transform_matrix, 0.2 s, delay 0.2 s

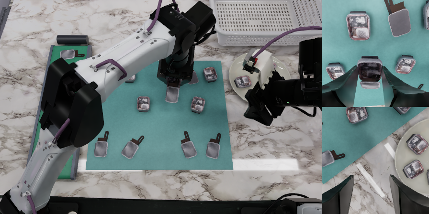R 279 -230 111, 34 53 -78, 83 -55 -1, 59. L 370 -34 69, 27 -4 -96, -11 -99 1, 38. Camera 7 3 704, 40 0 -92, 2 -100 1
right matrix: 0.436 0.833 0.341 0.279 0.645 -0.553 0.527 -0.230 0.628 -0.010 -0.778 0.111; gripper: 0.059
left matrix: 0.957 -0.107 0.269 0.370 -0.100 -0.994 -0.041 -0.034 0.272 0.012 -0.962 0.069; gripper: 0.038

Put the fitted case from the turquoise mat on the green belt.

right matrix: 0.435 0.833 0.341 0.279 0.645 -0.553 0.528 -0.230 0.629 -0.010 -0.778 0.111; gripper: 0.060
left matrix: 0.890 -0.423 0.172 0.333 -0.423 -0.905 -0.041 0.021 0.173 -0.036 -0.984 0.099; gripper: 0.027
